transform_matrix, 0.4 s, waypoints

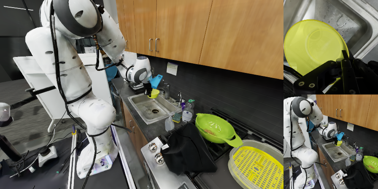R 443 204 345, 27 16 -95, -81 -49 -31, 4. Camera 38 -426 760, 40 78 -47, 88 -48 -4
matrix: 0.519 -0.811 0.271 0.443 -0.855 -0.494 0.158 0.204 0.006 -0.314 -0.949 0.345; gripper: 0.004

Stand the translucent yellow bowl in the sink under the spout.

matrix: 0.613 -0.748 0.253 0.476 -0.790 -0.581 0.194 0.272 0.002 -0.319 -0.948 0.185; gripper: 0.000
